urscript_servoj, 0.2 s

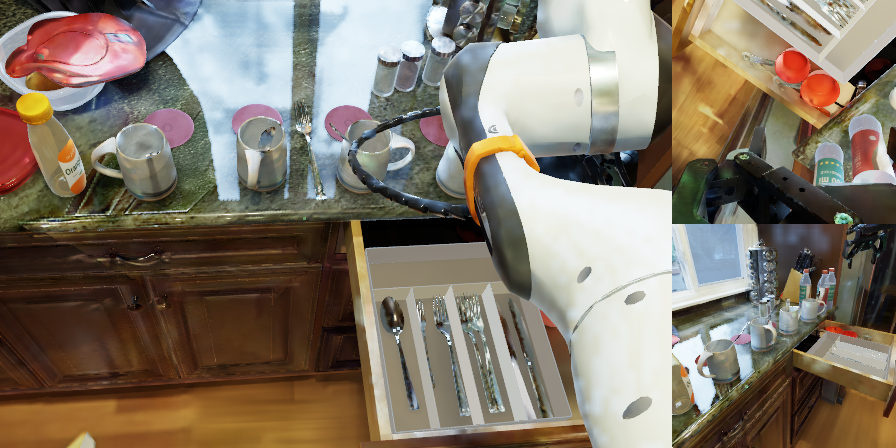R joints -11 -24 5 -127 -17 112 42, 463 -109 487, 7 -31 -95, 69 70 -18, 88. Camera -27 197 1091, 54 -4 -84, 7 -99 9
servoj([-0.1966, -0.4114, 0.0949, -2.2221, -0.2903, 1.9508, 0.7321])
rq_move(0)

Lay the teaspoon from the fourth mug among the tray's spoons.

servoj([-0.2341, -0.2379, 0.1944, -2.0860, -0.3561, 1.9609, 1.0676])
